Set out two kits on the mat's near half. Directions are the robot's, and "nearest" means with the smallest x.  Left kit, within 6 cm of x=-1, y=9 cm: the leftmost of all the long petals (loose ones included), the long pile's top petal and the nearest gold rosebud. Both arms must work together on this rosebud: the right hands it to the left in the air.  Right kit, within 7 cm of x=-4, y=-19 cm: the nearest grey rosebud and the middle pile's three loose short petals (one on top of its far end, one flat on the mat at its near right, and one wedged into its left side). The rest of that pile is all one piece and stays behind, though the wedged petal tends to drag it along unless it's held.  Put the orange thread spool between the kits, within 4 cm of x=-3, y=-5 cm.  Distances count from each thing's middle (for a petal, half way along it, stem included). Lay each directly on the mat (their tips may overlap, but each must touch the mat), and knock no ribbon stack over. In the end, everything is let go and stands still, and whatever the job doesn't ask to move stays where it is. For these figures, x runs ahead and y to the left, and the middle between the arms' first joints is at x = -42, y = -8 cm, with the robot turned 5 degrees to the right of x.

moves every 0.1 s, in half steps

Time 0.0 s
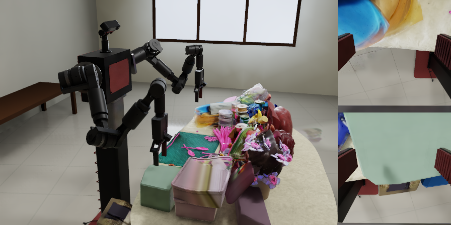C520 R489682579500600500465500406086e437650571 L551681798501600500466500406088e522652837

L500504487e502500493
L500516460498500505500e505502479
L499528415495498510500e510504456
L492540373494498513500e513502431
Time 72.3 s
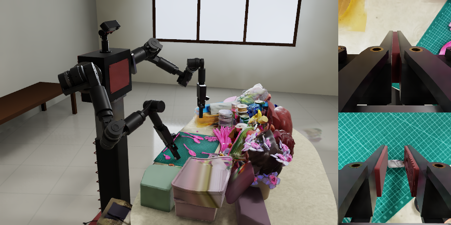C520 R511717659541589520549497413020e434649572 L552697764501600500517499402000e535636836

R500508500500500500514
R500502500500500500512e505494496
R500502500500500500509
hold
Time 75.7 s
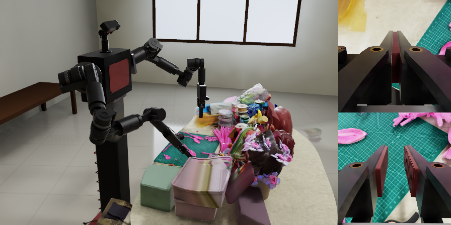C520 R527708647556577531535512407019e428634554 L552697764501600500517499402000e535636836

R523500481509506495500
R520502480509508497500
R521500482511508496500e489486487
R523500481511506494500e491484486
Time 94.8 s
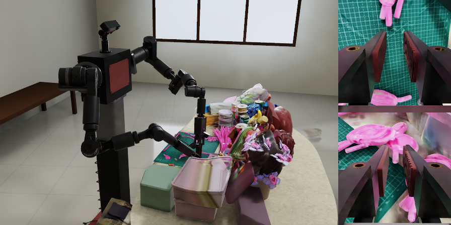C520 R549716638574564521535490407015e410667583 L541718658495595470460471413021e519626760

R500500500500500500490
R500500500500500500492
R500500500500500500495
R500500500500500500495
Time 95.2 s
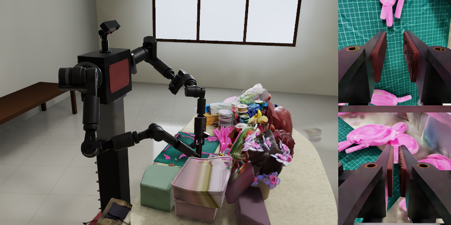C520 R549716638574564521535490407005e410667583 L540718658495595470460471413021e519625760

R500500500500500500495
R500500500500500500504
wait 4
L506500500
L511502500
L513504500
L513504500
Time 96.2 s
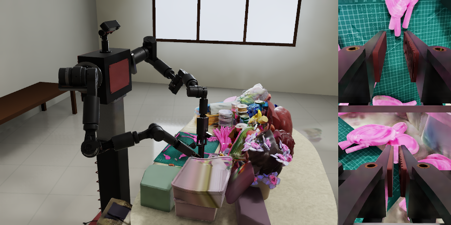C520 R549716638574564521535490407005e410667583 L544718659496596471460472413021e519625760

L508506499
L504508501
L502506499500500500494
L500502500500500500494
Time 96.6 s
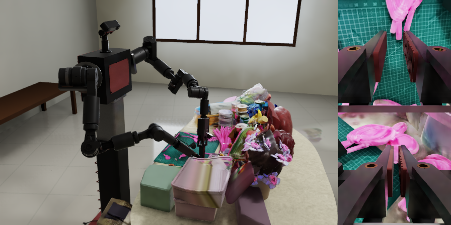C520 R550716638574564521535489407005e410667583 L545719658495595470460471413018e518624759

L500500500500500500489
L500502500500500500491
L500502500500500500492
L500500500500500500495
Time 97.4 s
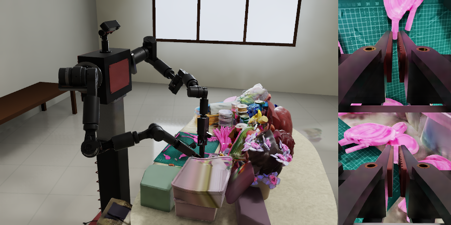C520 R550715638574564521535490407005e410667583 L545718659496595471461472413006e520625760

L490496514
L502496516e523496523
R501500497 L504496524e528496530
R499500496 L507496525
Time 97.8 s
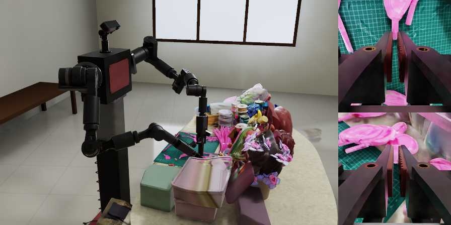C520 R550715640574563522536491407005e411667583 L544717662496595470460471413006e524626765

R499500496 L505492526
R501502496 L499490528
R502502493 L499492526
R502502493 L496488518
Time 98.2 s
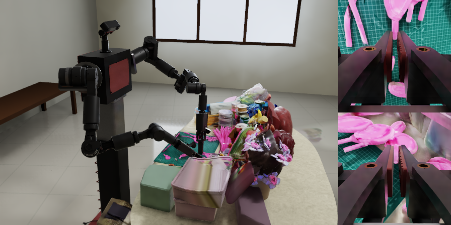C520 R550715639574564522536490407006e411667583 L544715667496595470460471413006e528627772

R501500496 L495482510
R499498498 L496482508
Re502494489 L496486506
R500500500500500500519e505494490 L497488503
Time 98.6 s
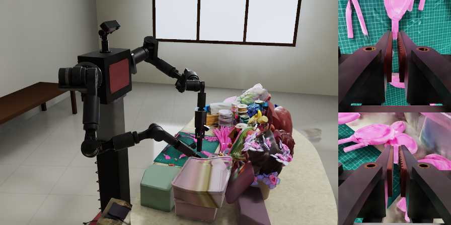C520 R550716638574564521535490407007e411667582 L542712668495595470459471413006e530626774

R500500500500500500519 L499486503
R500500500500500500515 L499486503
L498488501
L498494501
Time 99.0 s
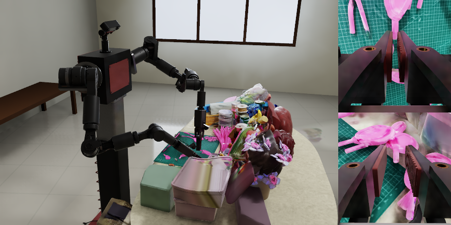C520 R549716638574564521535490407022e411667582 L541710669495595470460471413006e530626774

hold
R497496499
R496492499
R496490499
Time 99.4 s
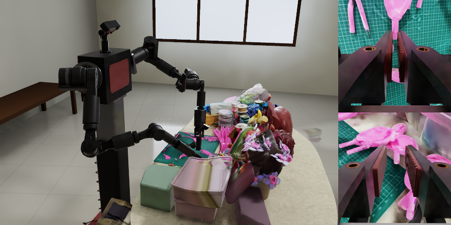C520 R549715638574564521535490407022e411666581 L541710669495595470460471413006e530626774

R497492499
R497494499
R495494498
R496494499
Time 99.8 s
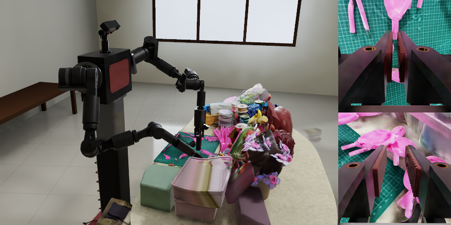C520 R549713638574564521535490407022e410666581 L541710669495595471460471413006e530626774

hold
R499496498
R497496499
R497496499
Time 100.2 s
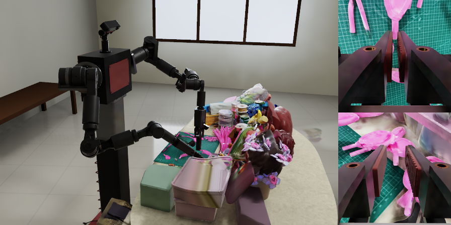C520 R548712638574564521535490407022e410666580 L541710669495595471460471413006e530626774

R497496499
R498496501
R498496501
R497496499e502494489
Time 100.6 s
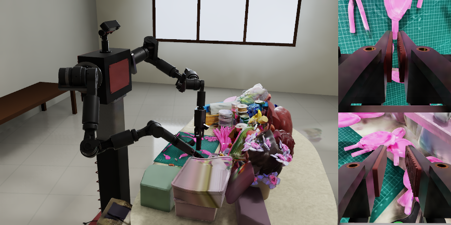C520 R548712637574564521535490407022e410666580 L541710669495595471460471413006e530626774

R497496499e502492487
R499496498
R497496499
R497496499
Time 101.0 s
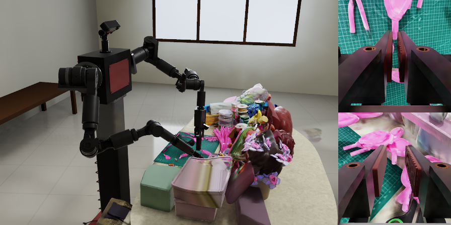C520 R547711637574564521535490407022e410665578 L541710669495595471460471413006e530626774

hold
hold
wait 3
L492500503500506500500e501502502
L468502512502520499500e503504508
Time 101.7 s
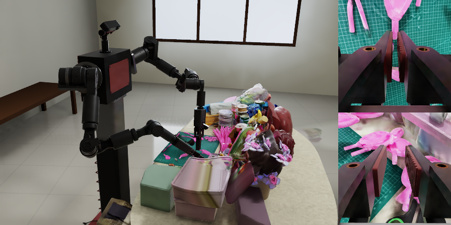C520 R547711637574564521535489407022e410665578 L540710669494595471456471415006e530626775

L439506524502538499500e502508512
L415508535502554499500e504512518
L402508546503562501500e503514520
L396506555501564502500e503514520
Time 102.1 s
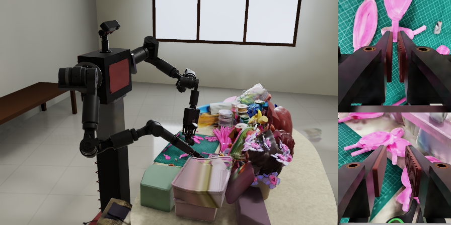C520 R547711637574564521535490407022e410665578 L522710676484596476425472440006e531628777

L402504559501562502500e504516522
L414504557501556502500e502512518
L432502546499544503500e502510516
L460500530499526503500e502508512
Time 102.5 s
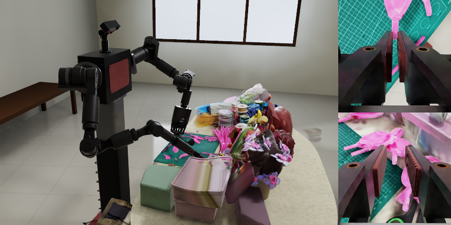C520 R547711637574564521535490407022e410665578 L505710687475595484408471472006e532630781

L485500512500508500500e502502506
L497502503
hold
hold
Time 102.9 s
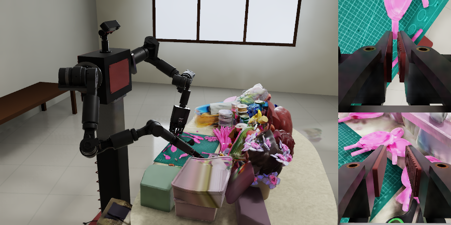C520 R547711637574564521535490407022e411665579 L504710688475595484408471475006e532631781

hold
R497494497504508505500 L500508500
R495490493506518511500 L500518500
R497484491507524514500 L498524501
R495480493510528516500 L498526501
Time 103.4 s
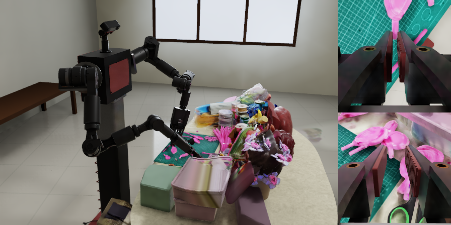C520 R545710635570570514522497402022e414667584 L504714688475596484408472474006e531632782

R495478491508528516500 L498524501
R495478491508528516500 L498520501
R497478492510530516500 L500518500
R497478492510530516500 L500516500
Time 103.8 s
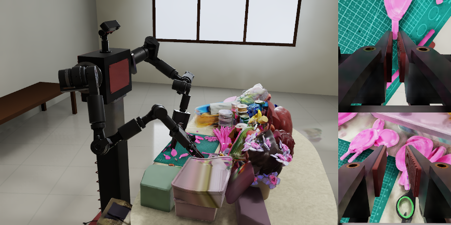C520 R543706632563578504499505400022e422668594 L504718688475596484408472474006e530633782

R495478493509528518500e557488533 L500508500
R495480491509528518500e562482529
R497478491508528516500
R497478491510528516500
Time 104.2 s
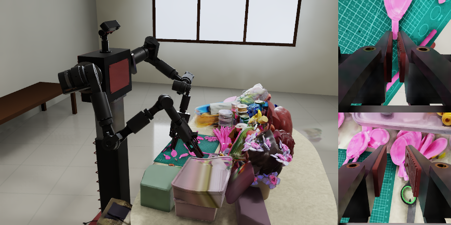C520 R542702630552586496476510404022e434665602 L504718688475596484408472474006e530634782

R497478492511530517500 L500500500500502500517
R495480491511530517500 L500500500500500500517
R497480492511528517500 L500500500500500500513
R498482490509528518500
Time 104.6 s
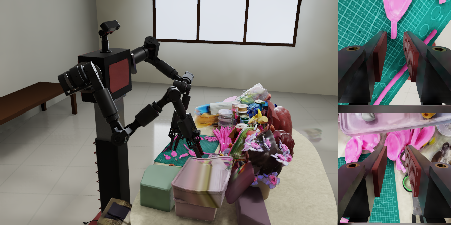C520 R540699627538592493453513413022e445660609 L505719688475596484408472475021e530634782

R500484489509530518500
R502486489511530517500
R504488488511530517500 L500490500
R506490487509528518500 L500480500
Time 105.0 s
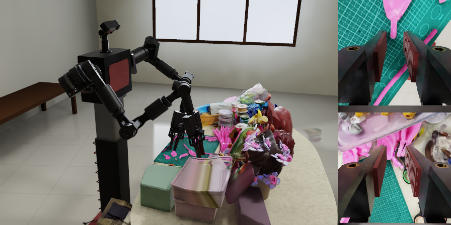C520 R541696624524597492433511427023e454653615 L504718689475596485408472475021e530634782

R504494494505516509500 L500486500
R504496494505512507500 L500486500
R505498492506516511500 L500482500
R505498492506516511500 L499480498
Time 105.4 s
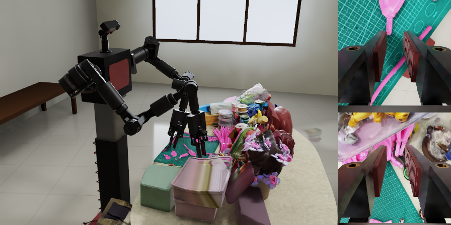C520 R541696623516599494424508436023e460647617 L503716689475596485407472475021e531633782

R504496492503512508500 L500484500
R505498492503514508500 L502486499500500500511
R507498491506516511500 L502486499500500500511
R507498491506516511500 L499486498500500500508
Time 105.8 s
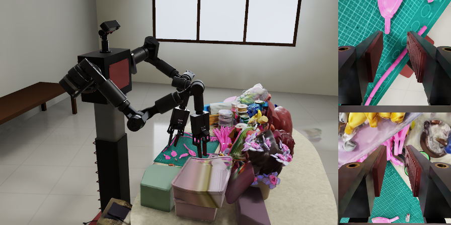C520 R542696622508600496417505444023e464642618 L504713689475596485408472475030e531631782

R505498492505512507500 L500490500
R504498492505512507500 L500494500
R504498492505514507500
R504498494505512507500
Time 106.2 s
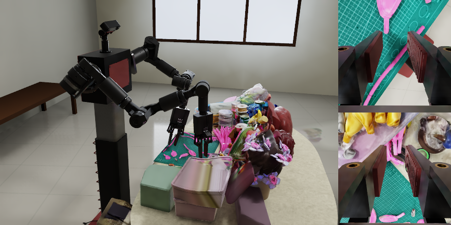C520 R543696621503600499412502452023e467637619 L504712689475596485407472475030e531631781

R504500494503510508500
R504498494501506504500
R503500497
R503502497
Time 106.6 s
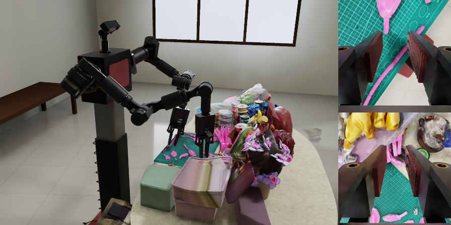C520 R543696620500600500410500456023e469634619 L504712689475596485407472475030e532631781

R502502495501502502500
R502502495
R503502497
R503500497
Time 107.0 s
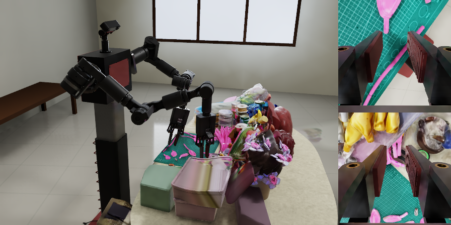C520 R544696619499600501410500457023e470633618 L504712689475596485408472475030e532631781

R503502497
R502502495
R501502496
R503502497
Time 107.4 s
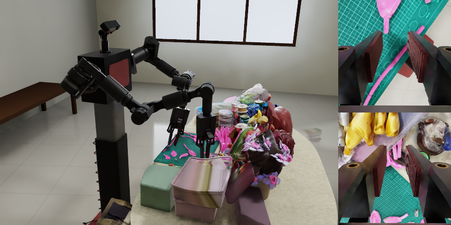C520 R544696618499600500410500457023e470633618 L504712689475596485408472475030e532631781

R503504497
R501502497
R501502497
R501502497
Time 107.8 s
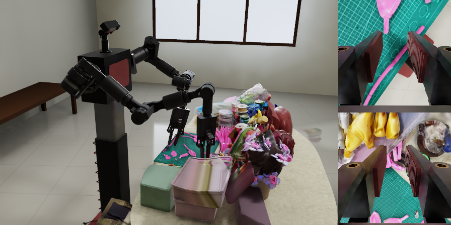C520 R545697617499600500410500457023e470633618 L504712689475596485407472475030e532631781

hold
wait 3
R504504499
R506510498
R507510495
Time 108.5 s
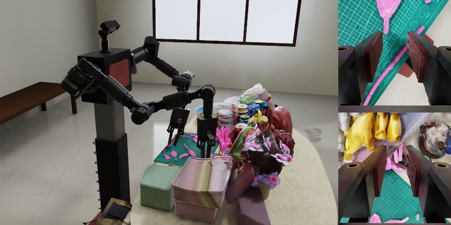C520 R546698617499600501410500457023e470632618 L504712689475596485408472475030e532631781

R507510495
R506508494
R504506492
R505506490
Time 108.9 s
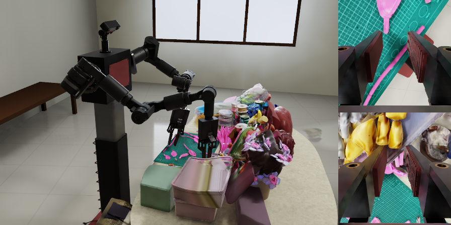C520 R546700616499600500410500457023e471632617 L504712689475596486407472475030e532631781

R505506490
R504504494500502500495
R499502498500502500495
R501500497500500500495
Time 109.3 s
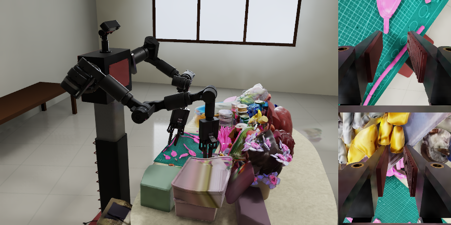C520 R547700615500600501409500458018e471631617 L504712689475596486407472475030e532631781

R500500500500500500495
R500500500500500500495
R501498502500500500495
R500500500500500500495
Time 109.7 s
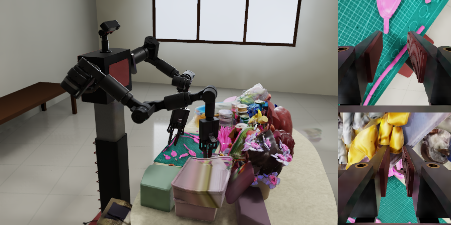C520 R548700615500600501409500458014e471631617 L504712689475596486407472475030e532631781

R500500500500500500495
R500500500500500500495
R496488501500500500508
R492478503
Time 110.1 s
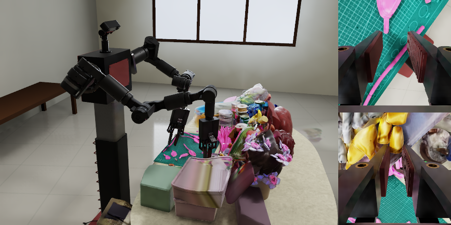C520 R547699615499600501409500458014e471631617 L504712689475596486407472475030e532631781

R494480502
R489482504
R483480506
R483478506
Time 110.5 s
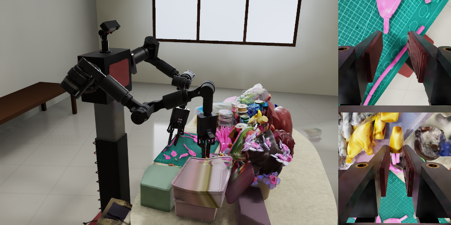C520 R545694614500600500409500458014e471632616 L504712689475596486407472475030e532631781

R491488503
R489490504
R482484504
R486486503
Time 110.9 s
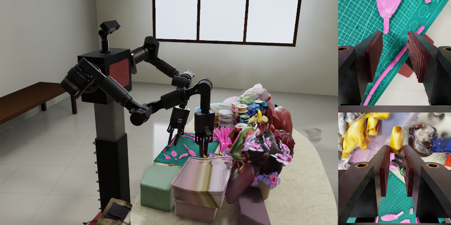C520 R542691614500600500409500459014e470633616 L504712689475596486407472475030e532631781

R494494502
hold
hold
hold
L502498499498496501500e501502504
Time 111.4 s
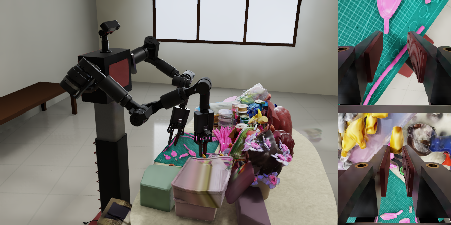C520 R541690615500600500409500459014e470634616 L504711689475596485408471474030e532631782

L509492495499488503500e503504508
L516486490499478503500e503504509
L524478485496468501500e505504515
L532470484497462503500e506506521
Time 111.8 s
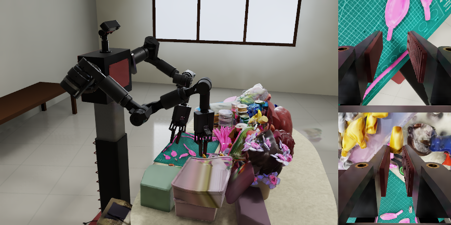C520 R541690615500600500409500459014e470634616 L508707686477595479415469458030e533631784

L539464479495456504500e506508523
L546458479493450505500e508508529
L551452482492446507500e508510533
L553450481491446510500e508510533
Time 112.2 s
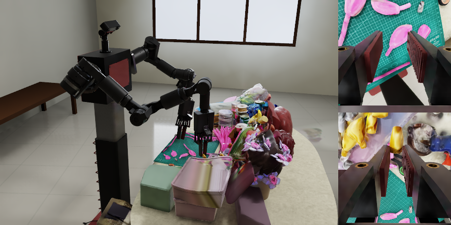C520 R541690615500600500409500459014e470634616 L517698682482593467439463430030e534633789

L556448484489446510500e508508533
L555448488489448510500e506508534
L554450491489454510500e504508528
L549454493489460510500e503506525
